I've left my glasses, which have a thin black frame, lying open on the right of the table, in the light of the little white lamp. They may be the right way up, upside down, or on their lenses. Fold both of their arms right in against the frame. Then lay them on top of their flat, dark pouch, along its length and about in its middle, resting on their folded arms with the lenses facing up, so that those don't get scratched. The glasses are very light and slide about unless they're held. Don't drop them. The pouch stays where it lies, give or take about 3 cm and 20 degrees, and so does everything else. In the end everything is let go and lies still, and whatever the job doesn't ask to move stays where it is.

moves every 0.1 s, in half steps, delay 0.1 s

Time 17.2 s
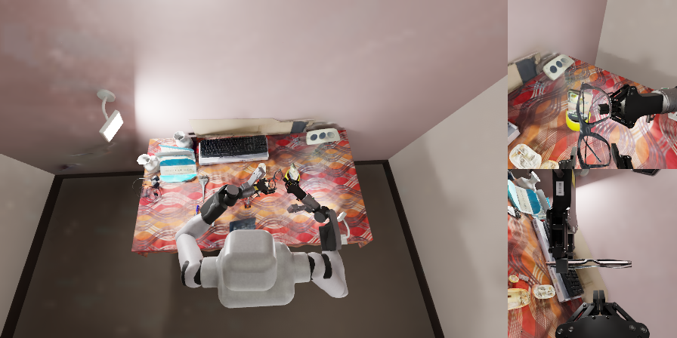C568 R539763348432500573542418539000e592768220 L523771340574556536552485416055e415765272

R564486492 L454582459487494536490
R564486492 L443592449486494543490e451452528
R566486491 L424586441488500553490
R566486491 L415576435490506557490
R560488493 L411550425493514553490
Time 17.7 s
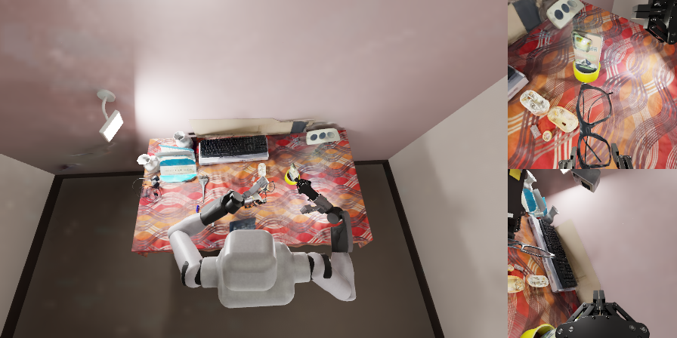C568 R554758346432499573543418538000e598763218 L508791328547583530560496420055e408757276

R554490494 L407534416491520550490
R529496496 L403508413492526547490e458380549
R511502500 L404492411493530544490
L406484414494532542490
L409486411493534540490
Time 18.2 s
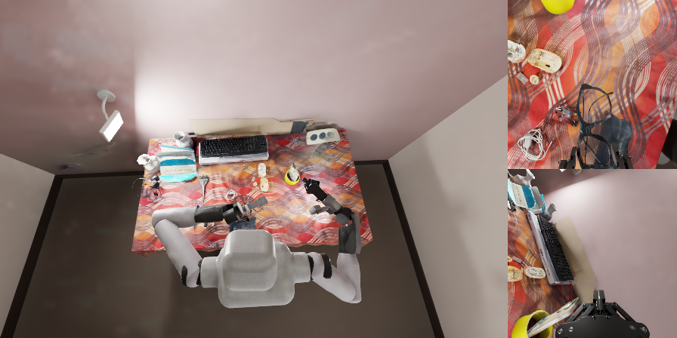C568 R562756345432500574542418538000e602759217 L488797306516597516543508410055e399734287

L424522431495528533490
L442556447496520526490
L467568464495510513490
L489560481497504503490e507520501
L496536491e506508504
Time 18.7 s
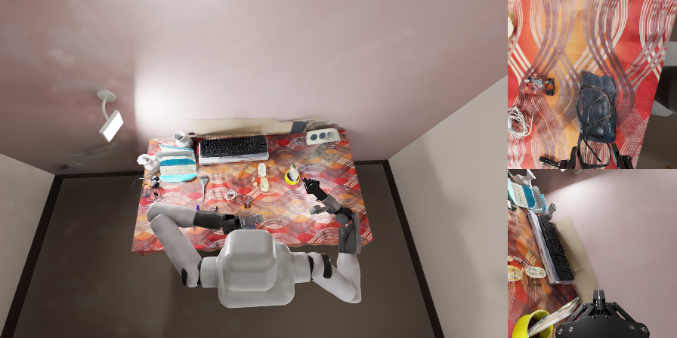C568 R562756345432500574542418539000e602759217 L472805291495599511522511403055e399722291

L498512494
hold
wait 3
L503528501
L505554502500502500490
L501558493e516522506
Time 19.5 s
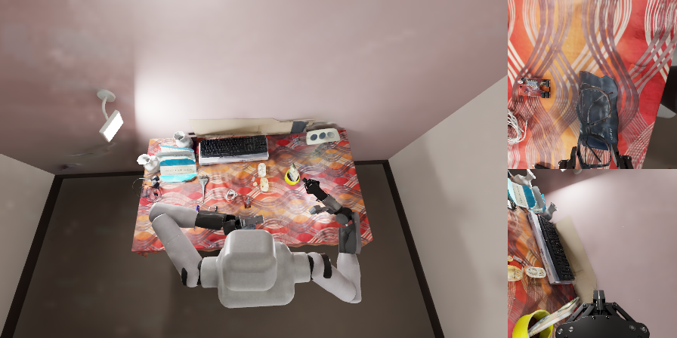C568 R562756345432500574542418539000e602759217 L472812291495599511521512403055e400724291

L500546489e517502514
L497528499
L498522501
L500512500e511490510
L498506496e509486511
